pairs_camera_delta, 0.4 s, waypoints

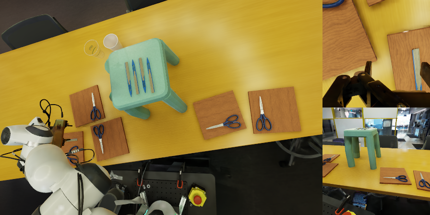R -536 146 1027, 25 10 96, -9 99 -7, 71. Camera 965, -22 -11 -97

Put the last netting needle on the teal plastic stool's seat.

position x=-49 y=+57 z=+28 rotation rx=-3.7 ry=-3.0 rz=-11.5 grip=-1
